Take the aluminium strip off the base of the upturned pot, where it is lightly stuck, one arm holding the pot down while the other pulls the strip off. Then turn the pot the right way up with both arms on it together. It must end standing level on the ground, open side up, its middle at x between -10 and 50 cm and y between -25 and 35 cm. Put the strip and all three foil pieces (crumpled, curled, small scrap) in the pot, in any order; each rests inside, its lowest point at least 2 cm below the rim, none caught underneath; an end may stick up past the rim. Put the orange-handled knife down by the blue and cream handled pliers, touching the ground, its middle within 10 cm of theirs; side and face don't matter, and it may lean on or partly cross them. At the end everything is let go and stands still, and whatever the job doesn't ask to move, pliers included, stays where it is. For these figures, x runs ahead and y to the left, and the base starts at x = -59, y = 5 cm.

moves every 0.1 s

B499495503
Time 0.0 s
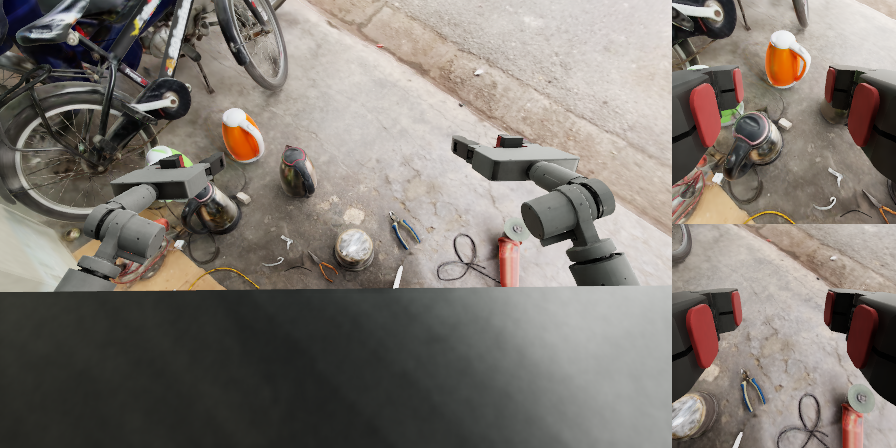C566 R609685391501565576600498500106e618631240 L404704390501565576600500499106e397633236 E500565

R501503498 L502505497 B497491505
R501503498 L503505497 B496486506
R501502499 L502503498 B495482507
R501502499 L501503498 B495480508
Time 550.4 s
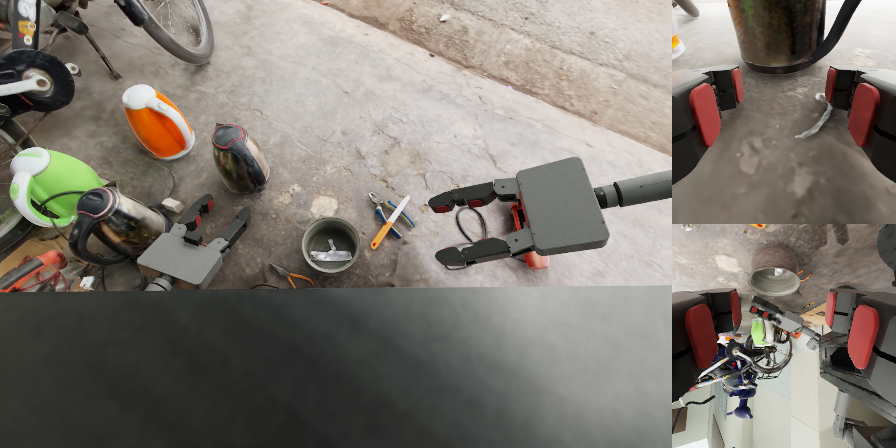C566 R556667319415553500499499400106e664571262 L411722363529536589593510465106e393627226 E500565

L497500501500497500500
L497500502500497500500
L497500501
hold
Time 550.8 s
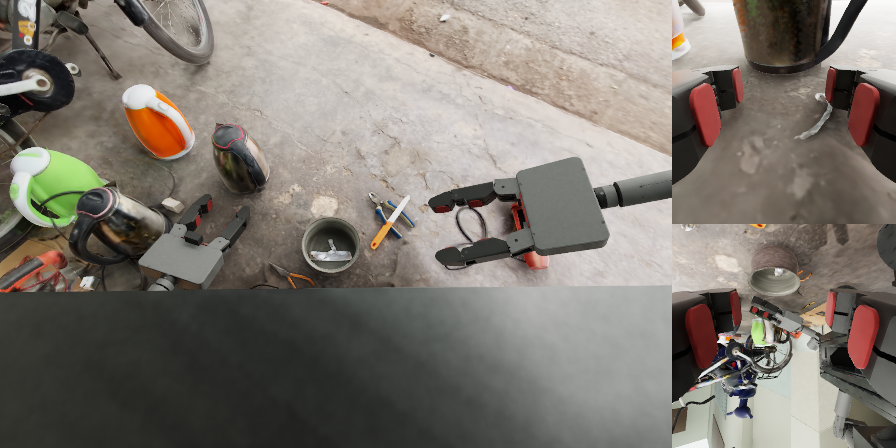C566 R556667319415553500499499400106e664571262 L410722363527536589594510468106e395627225 E500565

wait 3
L501500503
L501500506
L500500504
L498500503
L497501503
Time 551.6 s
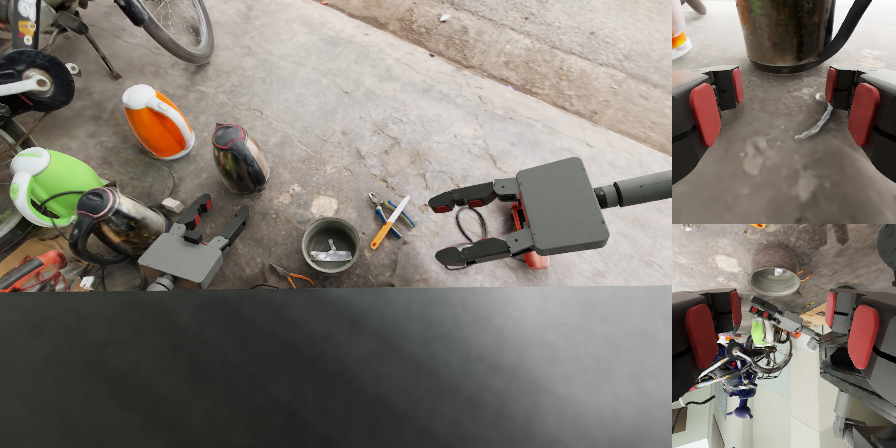C566 R556667319415553500499499400106e664571262 L409722364527536589594509468106e394627226 E500565

L497501504
L497500504
L497500503
L497500502
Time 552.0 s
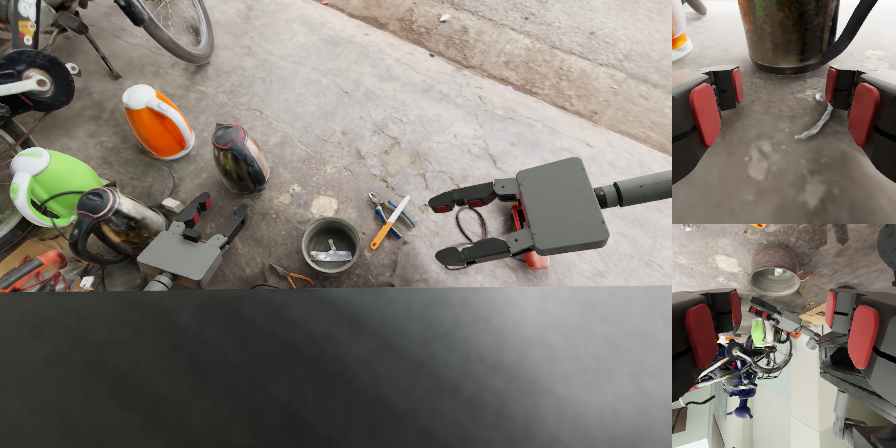C566 R556667319415553500499499400106e664571262 L408722365527536589594510468106e393627227 E500565

L497500502
L497500503
L497500503
L498500502
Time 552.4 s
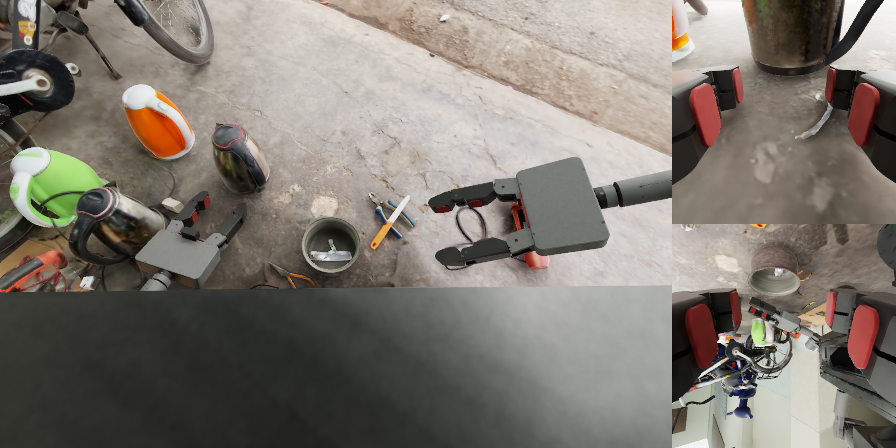C566 R556667319415553500499499400106e664571262 L407722366527536589594510468106e393627228 E500565

L498501502
L498501502
L498500503
L497500503
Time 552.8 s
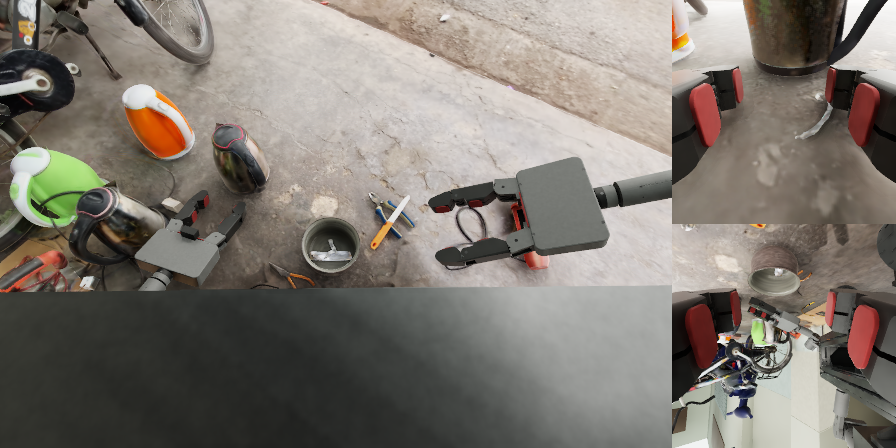C566 R556667319415553500499499400106e664571262 L407722367527536589594510468106e392627229 E500565

L497500503
L498500502
hold
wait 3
L502498499
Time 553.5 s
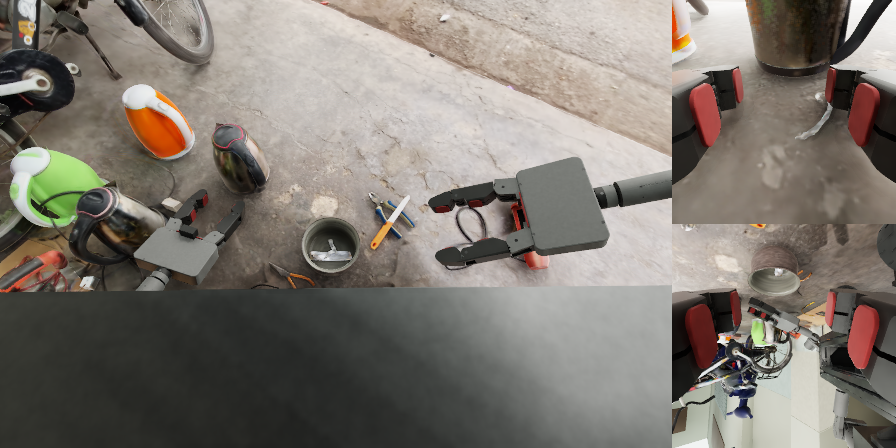C566 R556667319415553500499499400106e664571262 L406722368527536589594510468106e391627229 E500565

L505494499
L506494494499502499500
L508495489499505498500
L507496487498506498500
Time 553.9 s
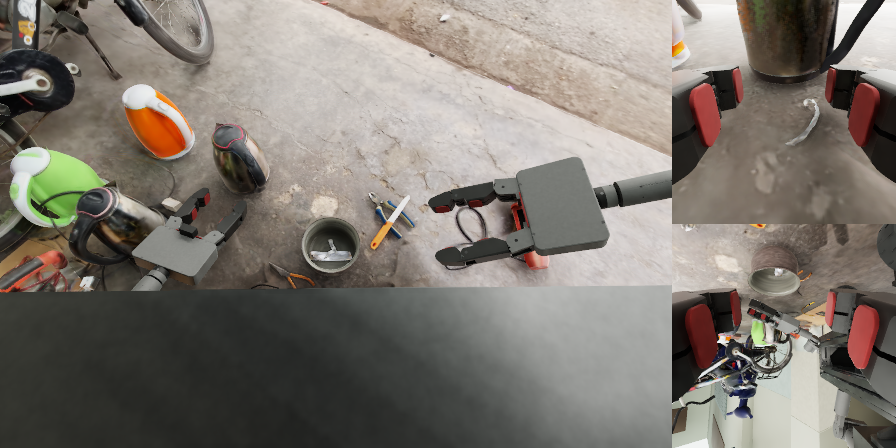C566 R556667319415553500499499400106e664571262 L408719366531536588593508464106e389627226 E500565

L506496488498506498500
L504497493499504499500
L503500492499503499500
L503502489499504498500
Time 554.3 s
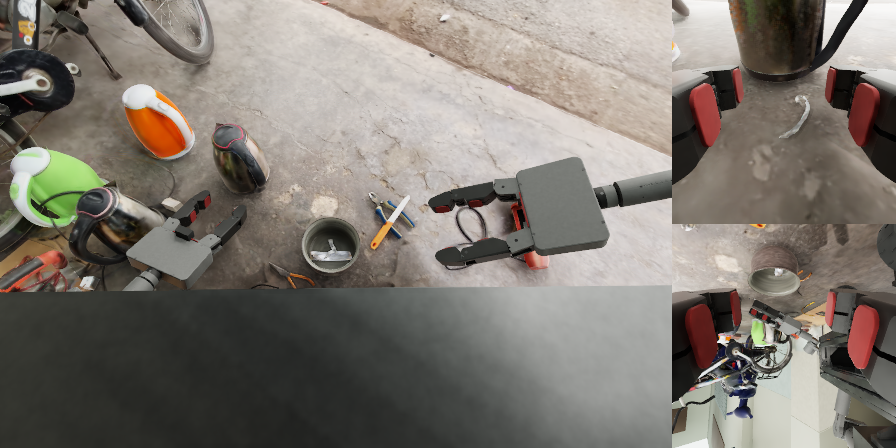C566 R556667319415553500499499400106e664571262 L410718363537537585591506458106e384627224 E500565

L503502488499505498500
L503501489499504499500
L503501491499504499500
L503501492499503498500
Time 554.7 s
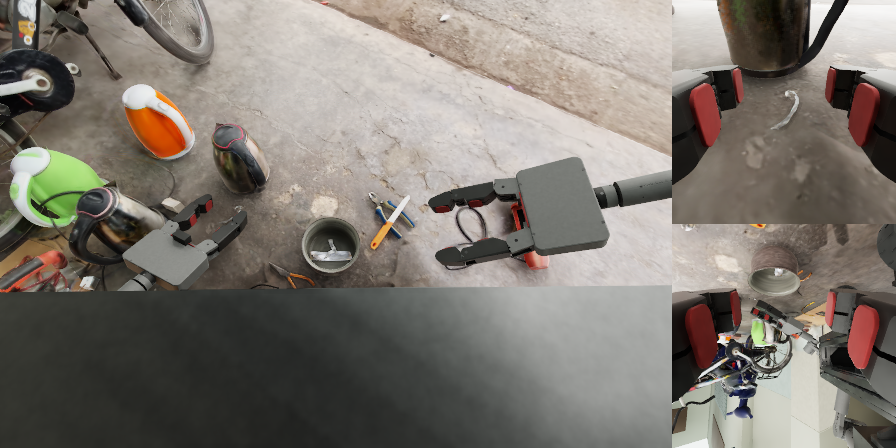C566 R556667319415553500499499400106e664571262 L411718358543537582588504453106e380626224 E500565

L502501493500502499500
L502501494500502499500
L502500494499503499500
L501500494
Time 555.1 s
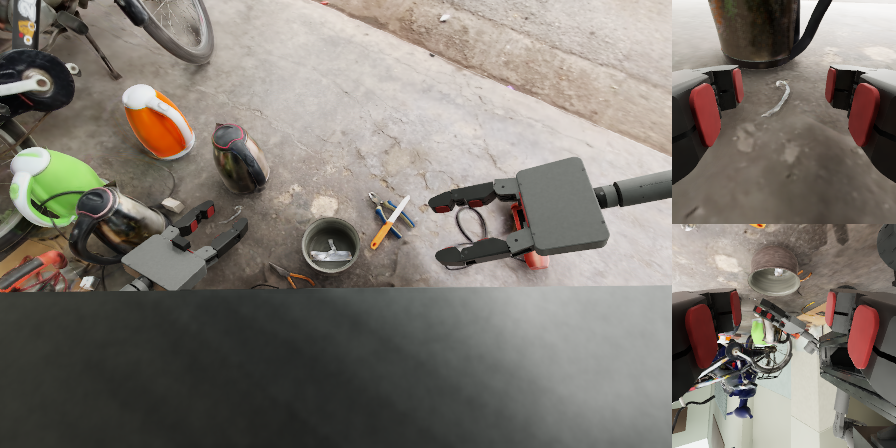C566 R556667319415553500499499400106e664571262 L411719355546538580587502450106e378626224 E500565

L500500495500502499500
L502501495
L502501496500502499500
L502500497
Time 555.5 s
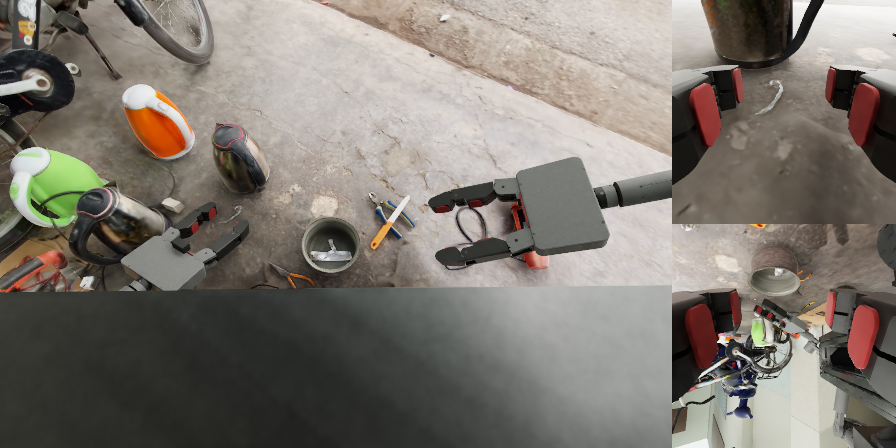C566 R556667319415553500499499400106e664571262 L413720352549537579585500447106e377625225 E500565

L501500497499502500500
L501501496
L500500496
L501500497500501499500
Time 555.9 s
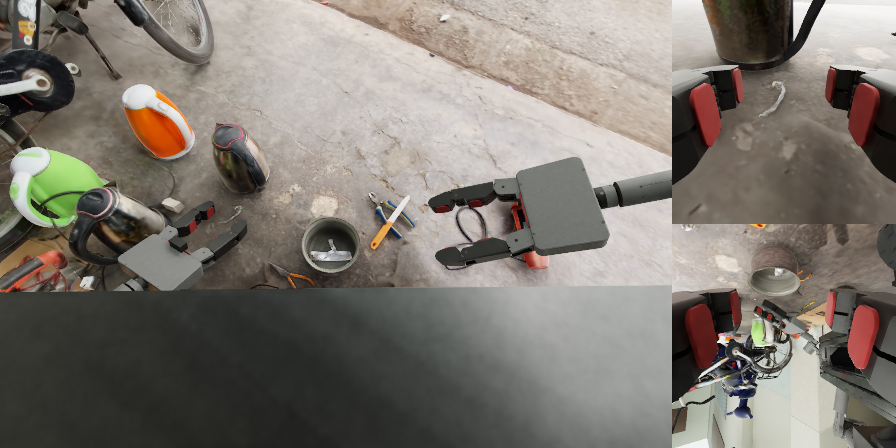C566 R556667319415553500499499400106e664571262 L412719352550537578584500446106e375625225 E500565

L502501496e499500505
L502500497500502499500
L501500497
L501500497500502499500
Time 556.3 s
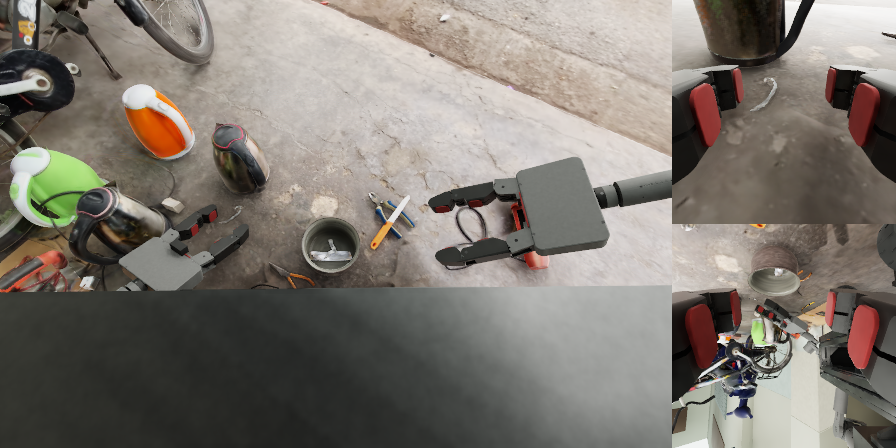C566 R556667319415553500499499400106e664571262 L414720350553537576583498444106e374625226 E500565

L501501496
hold
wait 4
L499500499
L498501498
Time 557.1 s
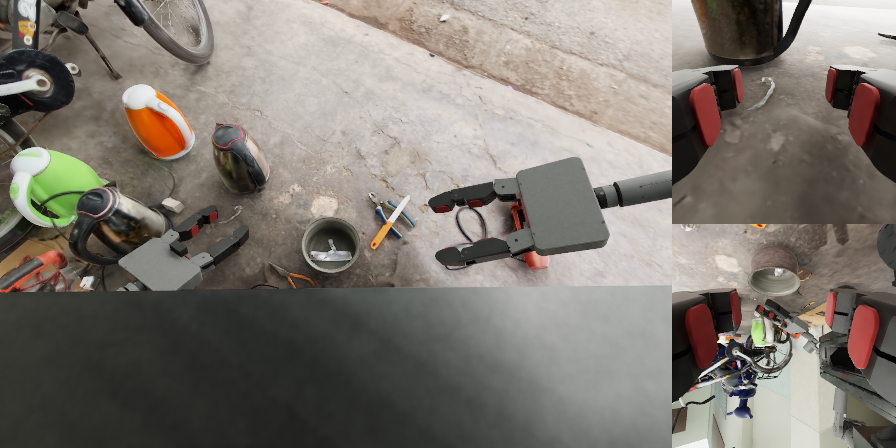C566 R556667319415553500499499400106e664571262 L414719349553537576582498443106e374625227 E500565

L498502498
L497502498
L497501499
L497501499
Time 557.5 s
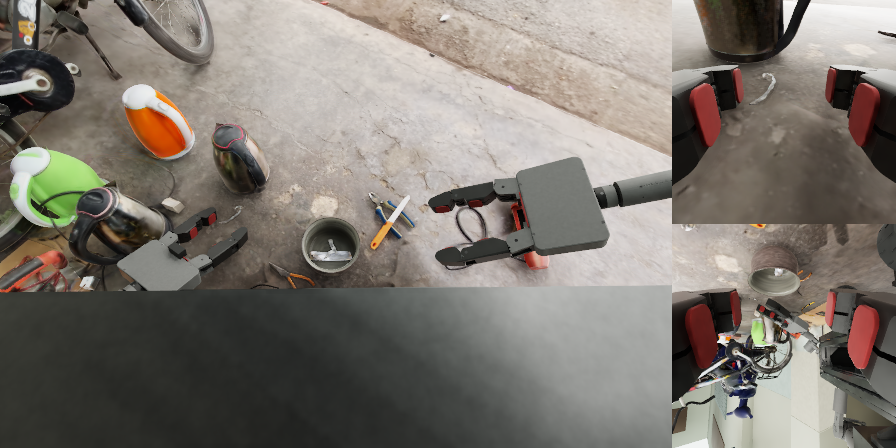C566 R556667319415553500499499400106e664571262 L413720348553537576582498443106e373625227 E500565

L497502498
L497502498
L498501499
L499501500
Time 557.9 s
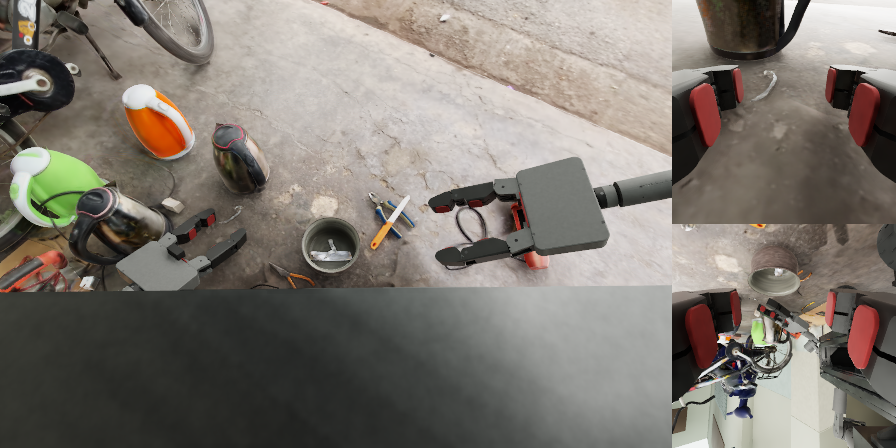C566 R556667319415553500499499400106e664571262 L412721347553537576582498443106e373624228 E500565

L500502500
hold
L500501500
L500502500
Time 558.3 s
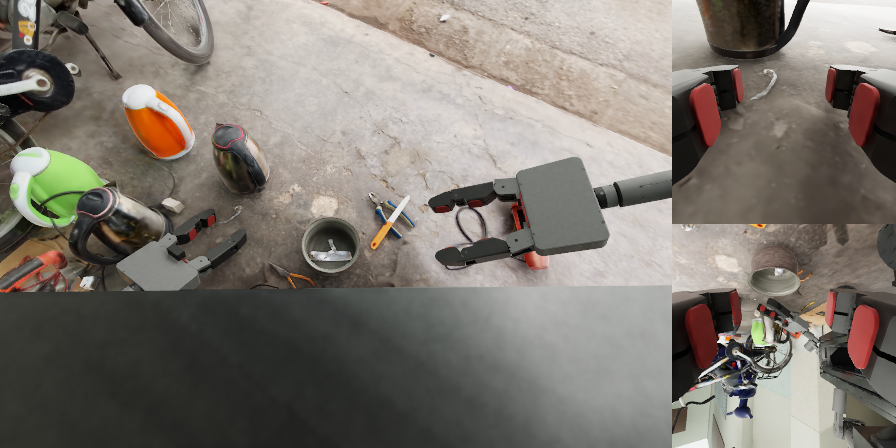C566 R556667319415553500499499400106e664571262 L412722347553537576582498443106e373625229 E500565

hold
L500501500
L500501500
L500502500
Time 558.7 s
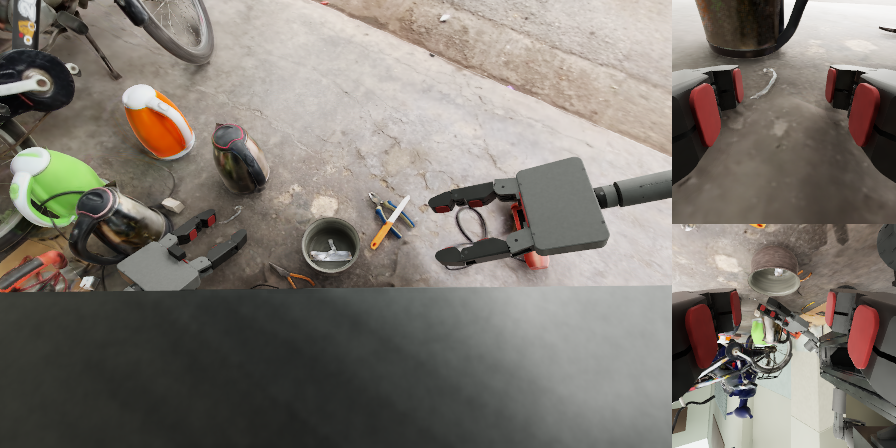C566 R556667319415553500499499400106e664571262 L412722347554537576582499443106e373625230 E500565

hold
L500501500
L500500500
hold
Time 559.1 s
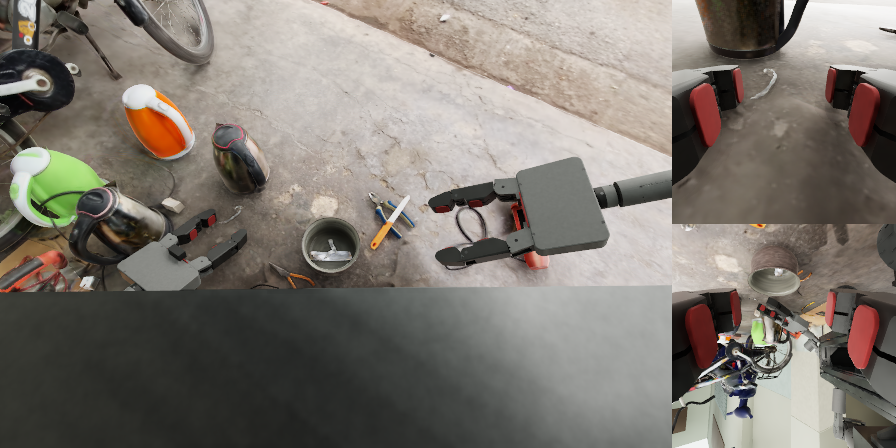C566 R556667319415553500499499400106e664571262 L412722348553537576582499443106e373625231 E500565

hold
hold
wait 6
L505500497
L510500494
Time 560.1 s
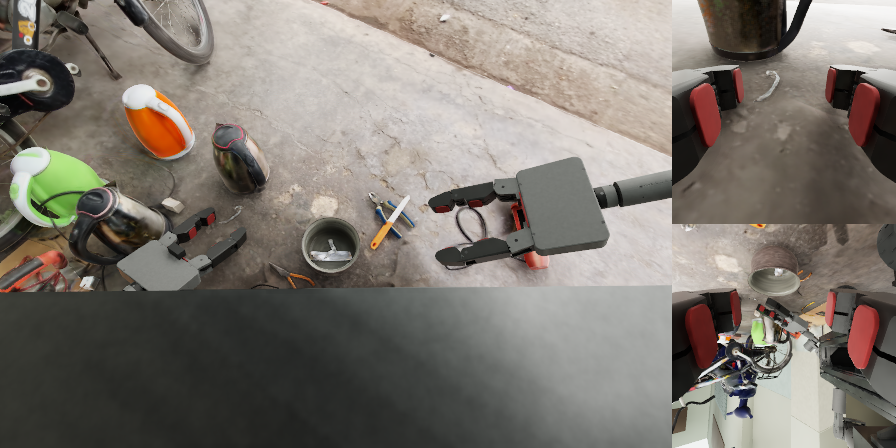C566 R556667319415553500499499400106e664571262 L412721348553536577582499443106e373625230 E500565

L508500494
L507501493
L507501493
L505500495
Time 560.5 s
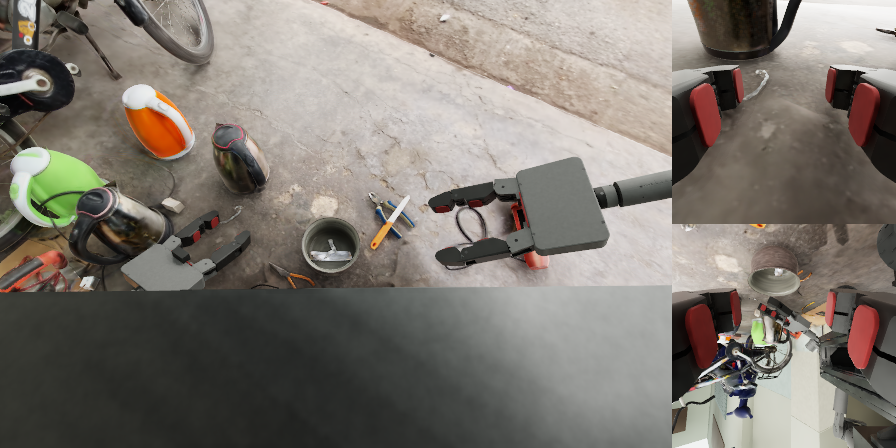C566 R556667319415553500499499400106e664571262 L415722345553537576582499443106e375625226 E500565

L505500495
L505500495
L506501495
L503501497
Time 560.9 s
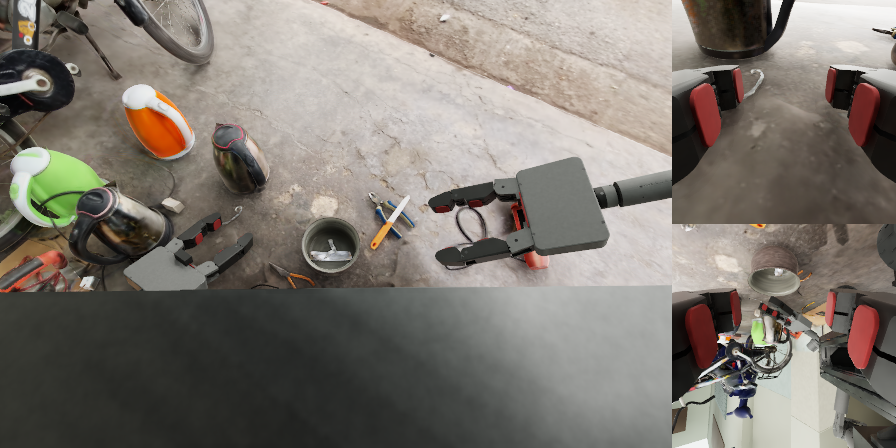C566 R556667319415553500499499400106e664571262 L417722344553537577583499444106e377625223 E500565

L503501497
L504500496
L504500496
L504500496
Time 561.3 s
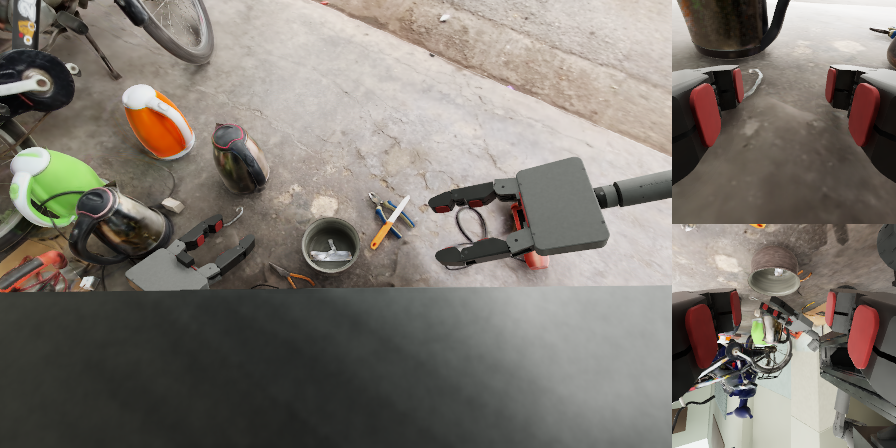C566 R556667319415553500499499400106e664571262 L419722342553537576582499443106e378625222 E500565

L503500497
L503501497
L502501498
L503500497
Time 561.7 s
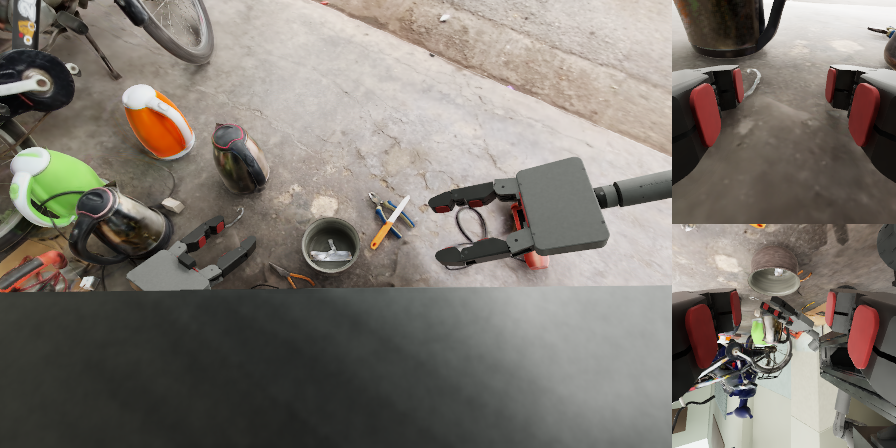C566 R556667319415553500499499400106e664571262 L420722341553537576582499443106e378625221 E500565

L503500497
L502501497
L502500498
L503500498
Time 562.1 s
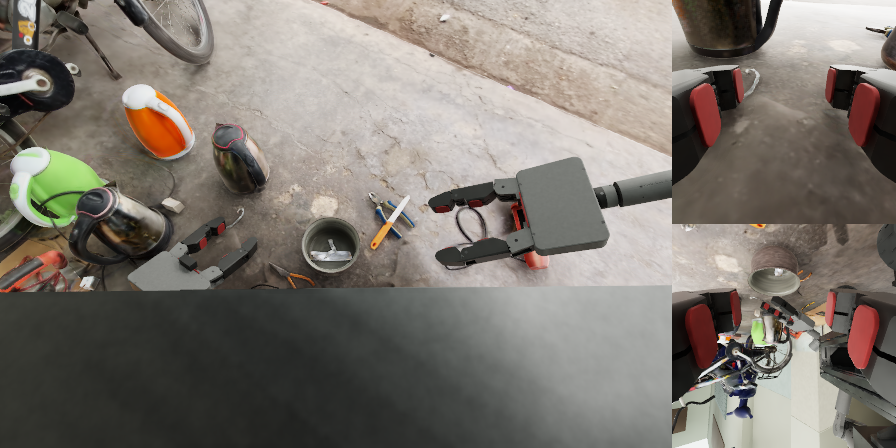C566 R556667319415553500499499400106e664571262 L421722340553537576582499443106e379625219 E500565

L503501497
L503501497
L502500497
L502500498
